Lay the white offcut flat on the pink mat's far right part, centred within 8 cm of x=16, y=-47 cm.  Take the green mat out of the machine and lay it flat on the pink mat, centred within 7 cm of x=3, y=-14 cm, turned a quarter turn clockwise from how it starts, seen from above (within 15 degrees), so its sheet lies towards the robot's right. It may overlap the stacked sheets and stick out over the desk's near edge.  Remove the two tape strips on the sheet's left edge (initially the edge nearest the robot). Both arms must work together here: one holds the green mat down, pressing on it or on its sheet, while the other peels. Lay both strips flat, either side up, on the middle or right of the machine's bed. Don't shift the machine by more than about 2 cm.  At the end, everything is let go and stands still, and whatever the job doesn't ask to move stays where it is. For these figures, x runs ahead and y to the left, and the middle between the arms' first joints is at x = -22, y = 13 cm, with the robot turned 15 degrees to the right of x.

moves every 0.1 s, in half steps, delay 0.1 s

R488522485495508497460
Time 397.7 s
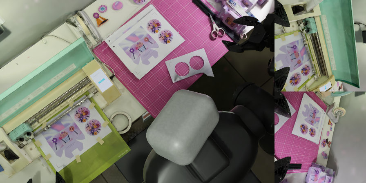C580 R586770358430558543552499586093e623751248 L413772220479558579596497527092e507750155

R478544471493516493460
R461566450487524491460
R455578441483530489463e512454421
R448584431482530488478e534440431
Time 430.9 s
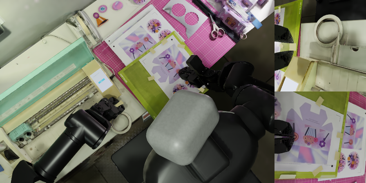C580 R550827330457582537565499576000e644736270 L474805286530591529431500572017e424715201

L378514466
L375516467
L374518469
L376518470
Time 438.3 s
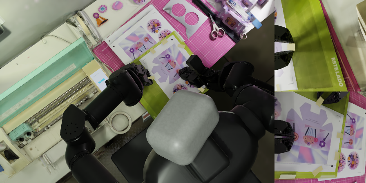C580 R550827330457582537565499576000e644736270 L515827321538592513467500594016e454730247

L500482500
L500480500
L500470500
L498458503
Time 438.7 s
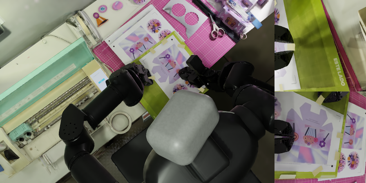C580 R550827330457582537565499576000e644736270 L515824320538592512467501594016e453729247

L498468506
L497484505
L496496502
L496498502
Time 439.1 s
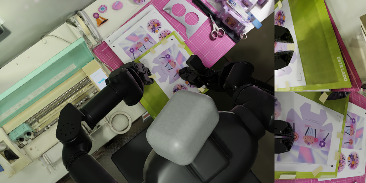C580 R550827330457582537565499576000e644736270 L516820321538592513467500595016e451727247

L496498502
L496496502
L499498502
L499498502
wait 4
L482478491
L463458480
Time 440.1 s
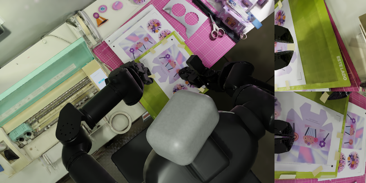C580 R550827330457582537565499576000e644736270 L515818320538592512467501595016e448726245

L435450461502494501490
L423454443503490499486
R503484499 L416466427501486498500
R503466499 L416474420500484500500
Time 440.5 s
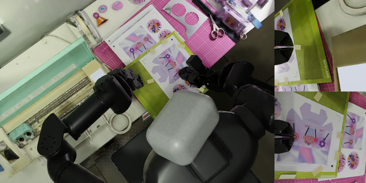C580 R551827329458583537565499576000e644736270 L500809309538591515461500592000e439722237

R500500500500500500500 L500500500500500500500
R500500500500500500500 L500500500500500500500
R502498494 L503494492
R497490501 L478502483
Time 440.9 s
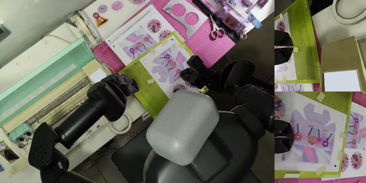C580 R553827327460585535565500576000e645736269 L495808305537592516458501591000e435721231

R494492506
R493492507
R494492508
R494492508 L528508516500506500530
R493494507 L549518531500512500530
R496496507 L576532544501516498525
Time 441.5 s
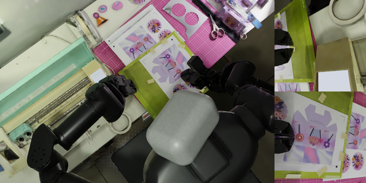C580 R553827327460585535565500576000e645735269 L500809309537591515462500592020e437722233

R497498505 L584544551502516501510
R499500502 L573548539500510500500
R497502501 L553550526
L519534511
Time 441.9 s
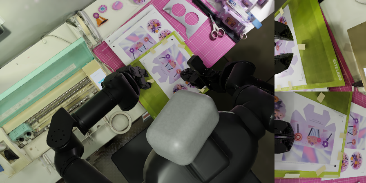C580 R552827328459584535565499576000e645735269 L513816317539591514469499595029e446725243

L507514500
hold
hold
R500502500 L498520499
R500504500 L498538499
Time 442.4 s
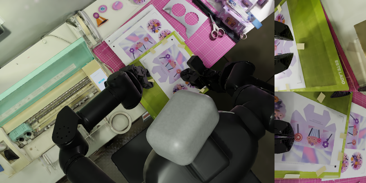C580 R552827328459584535565499576000e645736269 L515820318539591514469499595029e449728245

R500504500 L499540494
R501504498 L500530493
R501506498 L499522497
R501508498 L501518498
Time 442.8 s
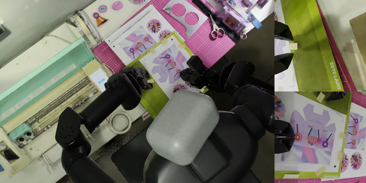C580 R552827328459584536565499576000e645736269 L514826318539591513468499595029e451730244

R504506498 L501512498
R505506496 L501506498
R505506496
R505506496
